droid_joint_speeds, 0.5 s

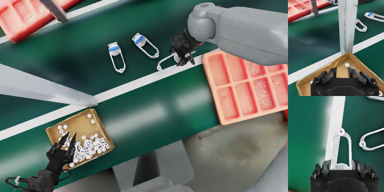R joints 53 41 -122 88 39 -5 -49, 469 -308 61, -2 16 -99, 99 16 0, 55. L joints 110 -35 -44 -141 -45 41 -6, 314 202 129, 63 -33 -71, -48 -87 -2, 30. Camera 280 -111 871, 10 -2 -99, -35 -94 -2

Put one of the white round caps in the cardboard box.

[0.03, -0.02, 0.10, 0.65, 0.28, -0.67, 0.44, 0.85, -2.45, 0.35, 2.51, 0.14, -0.98, 0.01, -0.94, 0.68]
